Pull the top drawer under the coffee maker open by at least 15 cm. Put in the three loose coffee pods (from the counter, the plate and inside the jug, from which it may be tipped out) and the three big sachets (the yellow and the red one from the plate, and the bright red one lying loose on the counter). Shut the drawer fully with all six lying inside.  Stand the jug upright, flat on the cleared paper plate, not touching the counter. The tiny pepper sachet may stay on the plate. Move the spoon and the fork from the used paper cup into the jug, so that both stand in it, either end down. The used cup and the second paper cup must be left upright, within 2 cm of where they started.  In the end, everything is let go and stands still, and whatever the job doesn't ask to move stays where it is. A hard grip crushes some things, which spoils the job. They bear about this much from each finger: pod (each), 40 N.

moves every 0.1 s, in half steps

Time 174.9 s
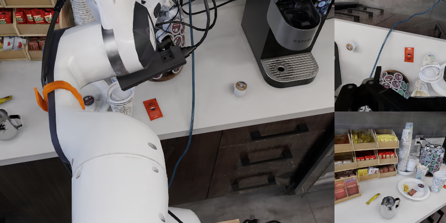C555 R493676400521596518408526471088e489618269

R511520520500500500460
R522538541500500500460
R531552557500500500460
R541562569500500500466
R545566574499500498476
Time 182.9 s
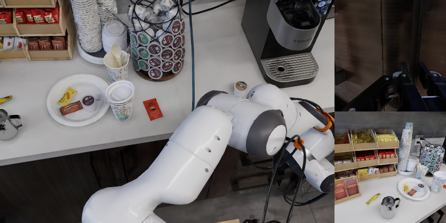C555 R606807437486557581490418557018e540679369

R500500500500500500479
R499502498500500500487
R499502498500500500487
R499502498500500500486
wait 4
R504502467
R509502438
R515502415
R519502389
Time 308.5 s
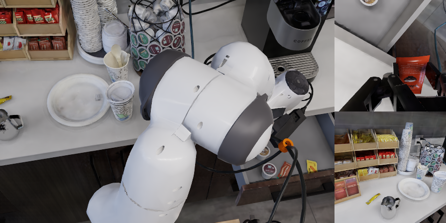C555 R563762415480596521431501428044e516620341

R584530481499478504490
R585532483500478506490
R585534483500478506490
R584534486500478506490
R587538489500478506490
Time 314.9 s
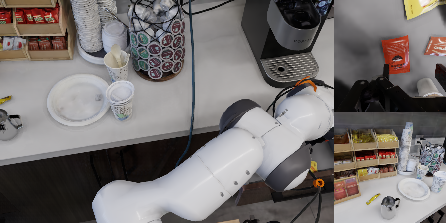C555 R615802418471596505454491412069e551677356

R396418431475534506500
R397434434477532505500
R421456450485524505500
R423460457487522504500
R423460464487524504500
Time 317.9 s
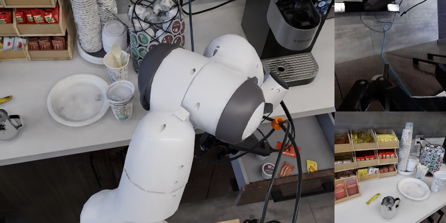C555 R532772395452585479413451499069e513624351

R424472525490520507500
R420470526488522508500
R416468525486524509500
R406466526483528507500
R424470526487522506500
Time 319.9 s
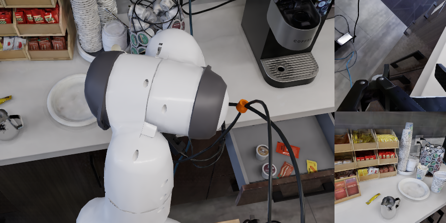C555 R475760395434572480435458564069e496615342

R421460517489520506500
R418458518487522506500
R412456520487524506500
R402456521485528507500
R421462521489520506500
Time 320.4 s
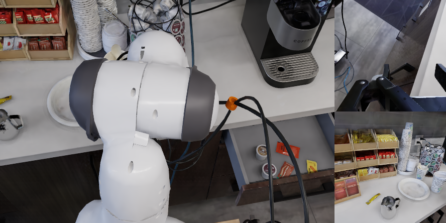C555 R460756394429568482446464576069e491613339

R419462522489522506500
R414462526489524504500
R404460527487528504500
R421466528490522503500
R417468529490522503500
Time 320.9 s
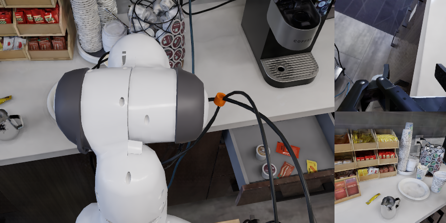C555 R446752394426565485458472586069e487611335

R412468533489524504500
R400466536487528504500
R418470533490522503500
R416472538489522504500
R411472543487524506500
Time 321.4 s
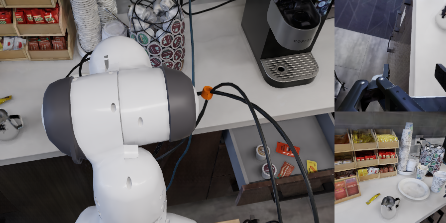C555 R433749395424564489471480593069e484611333

R399472551485528507500
R415474548489522506500
R409478557489522506500
R404482567487524506500
R392484575486528509500
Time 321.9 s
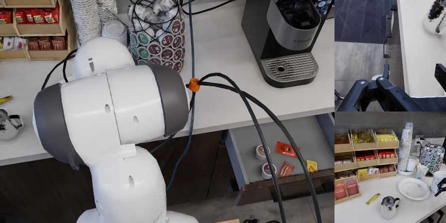C555 R420747399422562496485489598069e481611333

R408490567488522508500
R406496572486520509500
R404500579484522509500
R398502588484524509500
R408502578489520510500
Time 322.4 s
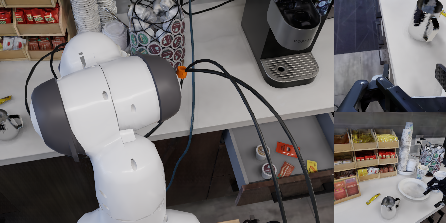C555 R408748406421561500499498600069e479613339

R413502574492514509500
R422502569496508508500
R428500569498506507500
R431500566501504508500
R437498560501504508500
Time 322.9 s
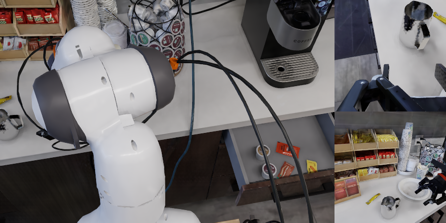C555 R401749413421561501502500600069e477616345

R442498554501504508500
R445496551501504508500
R446496549500504506500
R448494548500504506500
R448494546500504506500
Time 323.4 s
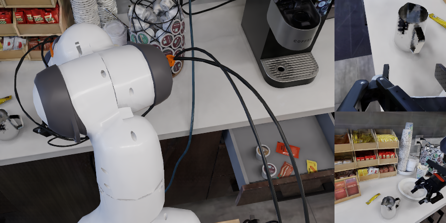C555 R397751416421561502502500600069e476618349

R453494543501502508500
R457492537501502508500
R461492536500502506500
R464490533500502506500
R464490533502502506500
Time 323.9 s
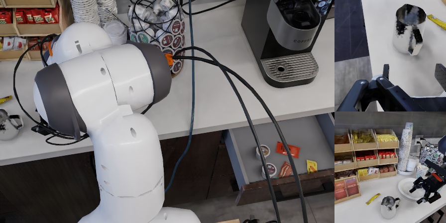C555 R396751417421561502503501600069e475619351

R466490530502502506500
R469492529502502506500
R478496522
R488498514
R496500508
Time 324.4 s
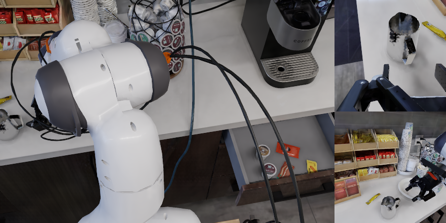C555 R391750421419559503503500600069e475621353

hold
R504498499
R503496497
R503496497
R503496497
R503496497
R503496497
R503496497
R503496497
R503496497
R503496497
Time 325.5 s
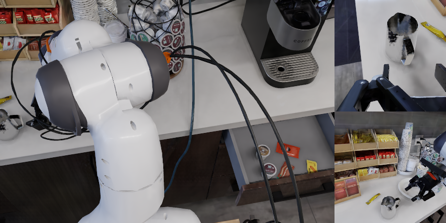C555 R391750421419559503504500600069e475621353

R503498495
R503500495
R503500495
hold
hold
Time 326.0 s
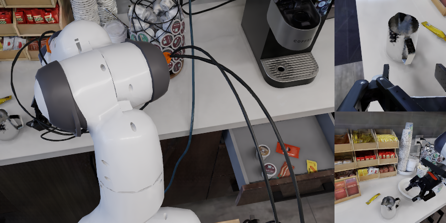C555 R392750421419559503504500600069e475621353

hold
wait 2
R480520496
R460540492498502501500
R441556494
R430568497497502499500
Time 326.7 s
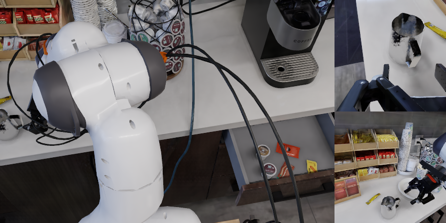C555 R388752418419559504505500600069e473622354

R432564509
R437558518500504500500
R449550523
R455544523
R467534521501502502460
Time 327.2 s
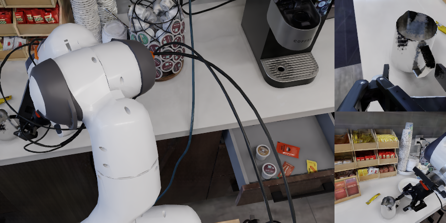C555 R379759418419559505506500600067e469627360

R477526520501500502460
R485520518500500500460
R488516516500500500460
R490514514500500500460
R490514514500500500463
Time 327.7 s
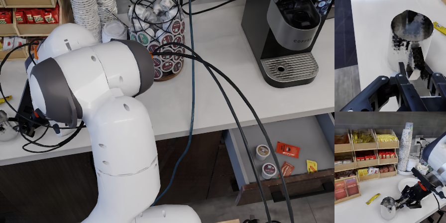C555 R378760419419559505506500600023e469629362

R490516509500500500472
R492514507500500500482
R496512501499500498486
R499512498497500499486
R503510495497500499486
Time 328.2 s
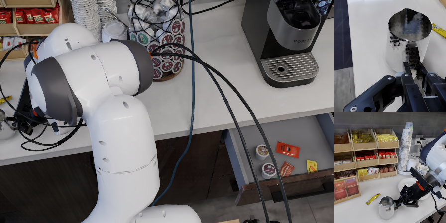C555 R376761421419558505506499600015e468630363

R504510494
R504510494
R504510494
R504510494
R507482496
R509454495
R509414495
R509374495
R508380493
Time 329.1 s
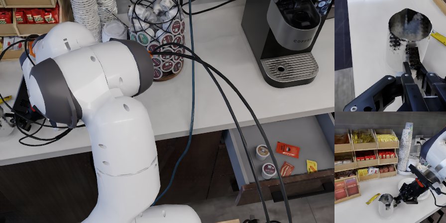C555 R375755423419558505506500600015e469628361

R513404487
R517440480
R518466477
R517476480
R513476483
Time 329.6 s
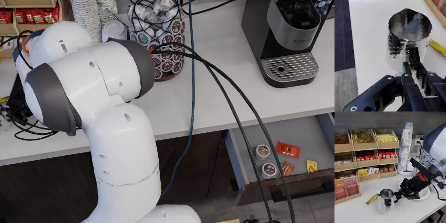C555 R376749422420559505506500600015e469623355

R511472488
R508472493
R504478494
R501488497
hold
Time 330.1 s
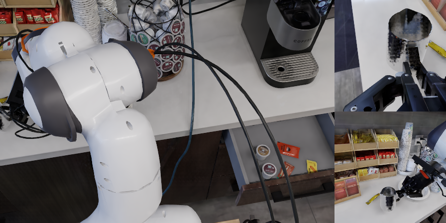C555 R378744420419559505507500600015e470621352

R497504499
R496506501
R497506503
R495504504
R496504506
R496504506
R497504505
R497504505
R497504505
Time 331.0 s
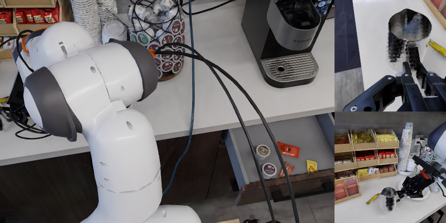C555 R378745420419559505506501600015e471621352

R496502506
R496502506
R497500505
hold
hold
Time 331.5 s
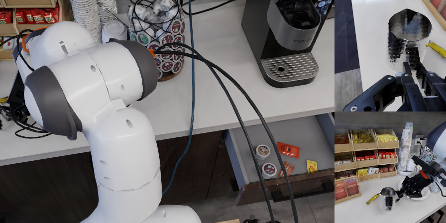C555 R377745421419558505506501600015e471621352

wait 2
R530492497503494495490
R558482492501488491490
R580472489501484489490
R598464483499484490490
R605460474498486488490
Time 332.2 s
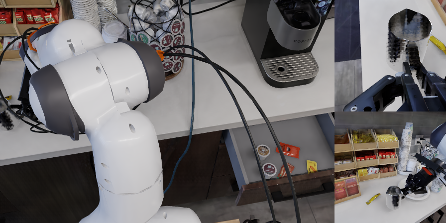C555 R387744422422562499497498600015e474620351

R605460468498486488490
R605464462498486486490
R605466460498484486490
R603470461498484486490
R603472462498484488490
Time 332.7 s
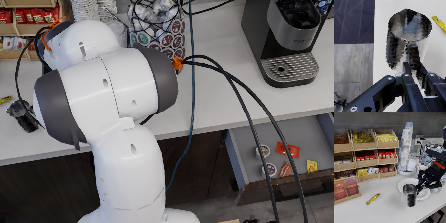C555 R405741419428568490484497599015e478615343

R603476462498486488490
R602476463496486489490
R602478463498486488490
R600478466498484488490
R596478467500486487490
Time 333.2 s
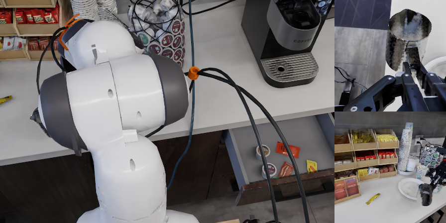C555 R423740416435574483473499596015e482613339

R598480466502484487490
R598480466504484486490
R596482465505482488490
R596482465507482489490
R596484467507482489490
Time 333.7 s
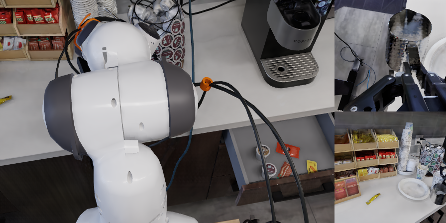C555 R441739413444580478462499593015e484611335

R595484467507482489490
R595484467506482487490
R596484467506482487490
R593486468507482489490
R593486470507480489490
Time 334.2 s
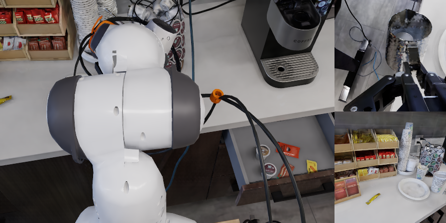C555 R460740410455586475452500587015e486610331

R595488469507480489490
R591488471507480489490
R592488472509482489490
R593488474509482489490
R591488475509482489490
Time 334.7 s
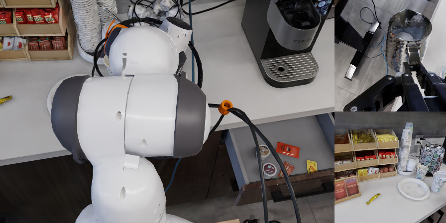C555 R478741408465590474441501581015e488610329

R592488479511480490490
R593490481513480489490
R589492484516480491490
R591494488518480490490
R592496491517480488490
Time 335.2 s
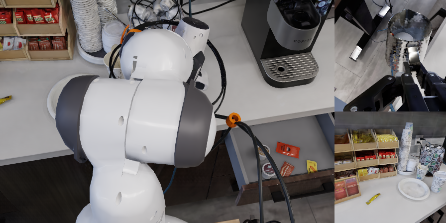C555 R496741406474594476432500573015e490609327

R591496494517482488490
R592496498517480488490
R592496500517480488490
R591496502518480490490
R592498504518480490490
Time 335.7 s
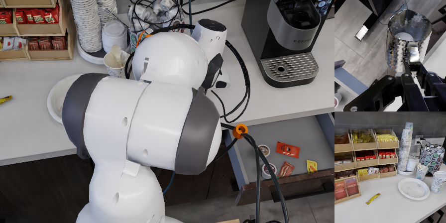C555 R514742407484597481424500565015e492609327

R593500508519480488490
R591502508517480488490
R590504511517480488490
R592508512518478490490
R591508515518478490490
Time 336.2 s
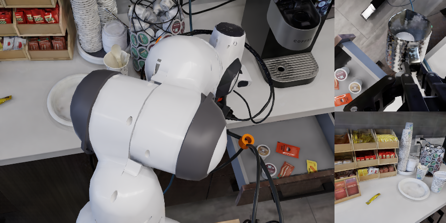C555 R532742408492599489417500555015e494609327

R593510516518478492490
R597512519518478492490
R595512520518480492490
R597514521520480491490
R598514523520480491490
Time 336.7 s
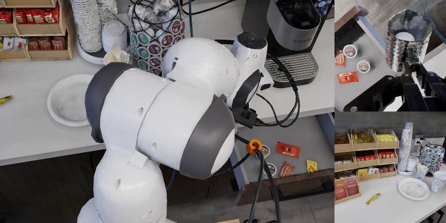C555 R549745410498600498410499544015e498611330

R595514522521480493490
R595518522521480493490
R597520521521480493490
R595522520521480493490
R598524517521480493490
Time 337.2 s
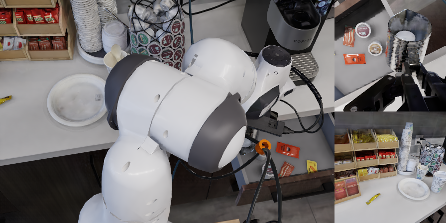C555 R566749411502600510405498533015e503613334

R599526514521480493490
R599526512520480491490
R598530510520480491490
R596532511523480493490
R594532512522482495490
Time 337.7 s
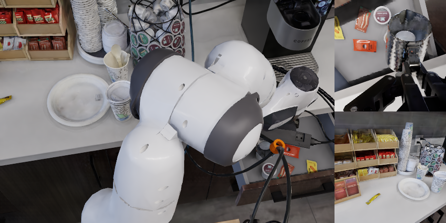C555 R582755410502598521402498520015e512618340

R597534509523482495490
R599536508523480495490
R597536507523480495490
R598540504523482495490
R596542505523482495490
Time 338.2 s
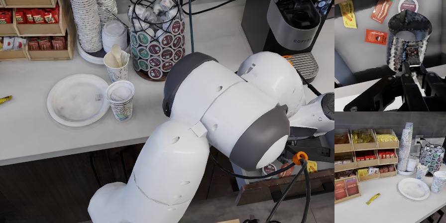C555 R598762407500594533400497508015e524625341

R590542507522482497490
R588546505523480499490
R586548506525480498490
R580546506525482498490
R562534509518486498490
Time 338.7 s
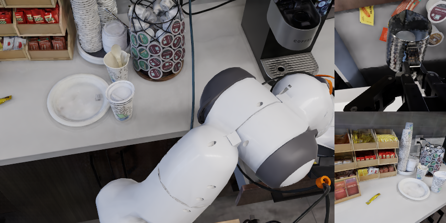C555 R613772404496590543400498497015e538634340

R549532514516488499490
R537528517516490499490
R529526518515490500490
R528524514515492500490
R525520511512494498490
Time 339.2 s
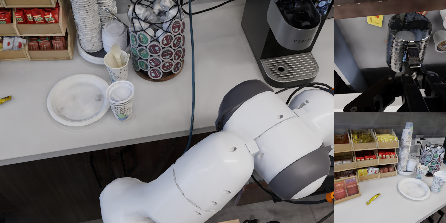C555 R618778404494587548401498490015e545641338

R523514512512496498490
R519512513510496499490
R516508512510496499490
R516508512510496499490
R516506510510496499490
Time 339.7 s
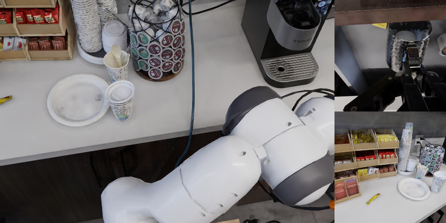C555 R621782404493586551401499487015e549645337

R512502511508498499490
R510498511506498500490
R506496513
R504494511
R503494510
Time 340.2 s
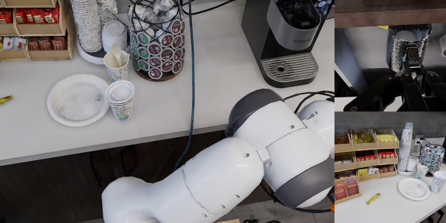C555 R622783404492585552401499487015e550646337

R503494510
R502494508
R502496506
hold
hold
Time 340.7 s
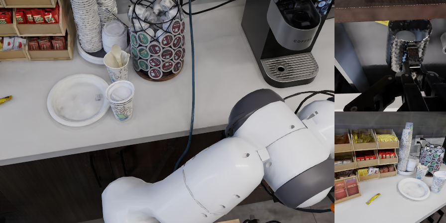C555 R622782405492584554401499486015e550647337

hold
R500504500516500503490
R501506502533500504490
R502508499546500506490
R506512494552502506490
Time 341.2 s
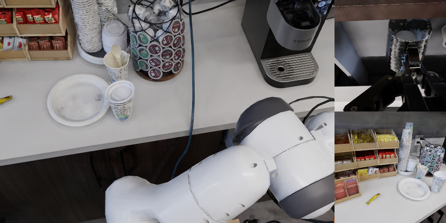C555 R621782406490575566401499486015e553649332

R509512495555502507490
R506512500555502507490
R504512507555500507490
R503512510555500507490
R503510510539500504490
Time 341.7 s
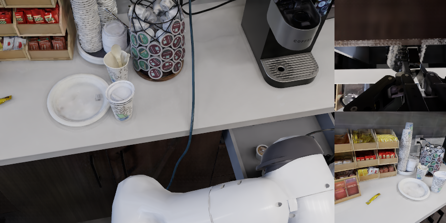C555 R622783405488547587401499486015e561659318

R503508510522500503490
R501504510509500501490
R496498514
R494496513
R492500507
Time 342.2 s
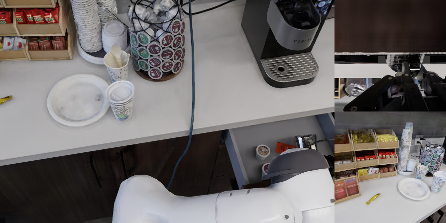C555 R623784406488540591401501487015e564664315

R490504501
R491506499
R491506499
R491506499
R493506498
R495504497
